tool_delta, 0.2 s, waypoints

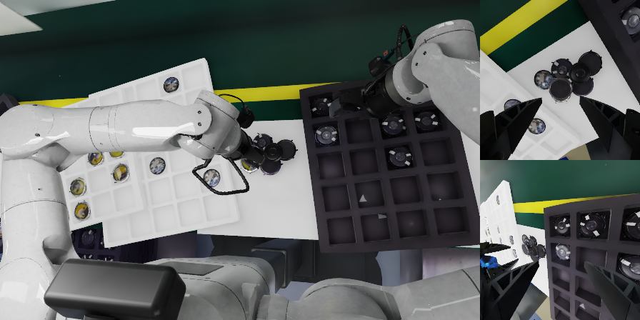R 40 751 214, -54 84 -4, 84 54 4, 75. L -205 783 154, 0 100 0, 85 0 -52, 75. Camera 865, -26 95 17, 96 27 0

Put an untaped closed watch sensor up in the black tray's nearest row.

R500500500500500500501 L503503500500500502501
